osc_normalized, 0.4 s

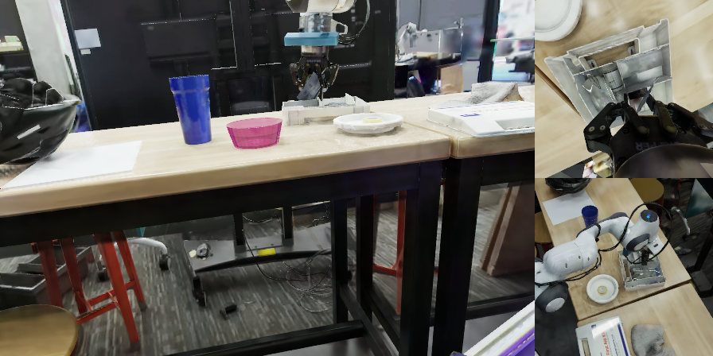R 753 -82 58, 8 4 -100, 78 61 9, 46. Camera -78 578 173, 82 -48 -32, -53 -85 -8

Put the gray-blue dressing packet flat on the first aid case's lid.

[0.002, 0.000, -0.001, -0.001, -0.003, 0.001, 0.93]
